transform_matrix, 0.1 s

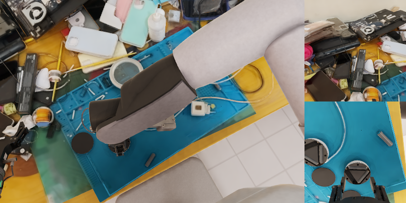R 326 72 61, 3 7 -100, -94 34 0, 52. L 469 323 126, 79 -20 -58, -26 -97 -3, 70. Camera 158 52 810, 29 -15 -95, -45 -89 0
right matrix: -0.339 -0.940 0.029 0.326 -0.937 0.340 0.074 0.072 -0.080 -0.002 -0.997 0.061; gripper: 0.052
left matrix: 0.555 -0.258 0.791 0.469 -0.170 -0.966 -0.195 0.323 0.814 -0.026 -0.580 0.126; gripper: 0.070

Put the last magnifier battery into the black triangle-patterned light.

right matrix: -0.356 -0.934 0.032 0.331 -0.931 0.357 0.082 0.072 -0.088 -0.001 -0.996 0.062; gripper: 0.053
